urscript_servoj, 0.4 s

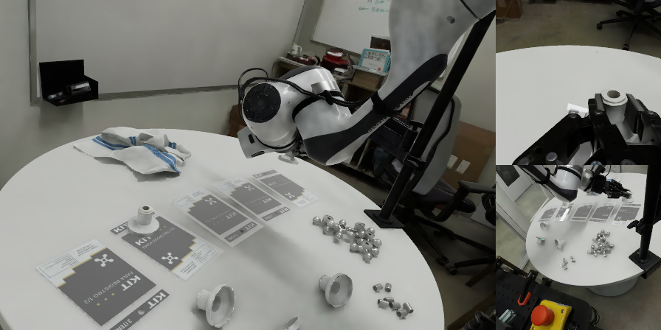R joints -12 67 -2 -76 -86 125 -44, 689 -327 104, 11 -87 -48, -99 -15 3, 26. Camera 380 460 403, 43 -81 -41, -80 -55 25
servoj([-0.2054, 1.1665, -0.0288, -1.3280, -1.5065, 2.1885, -0.7731])
rq_move(179)

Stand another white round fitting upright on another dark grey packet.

servoj([-0.1609, 1.4520, -0.0756, -1.0089, -1.5644, 2.1451, -0.6292])
rq_move(255)
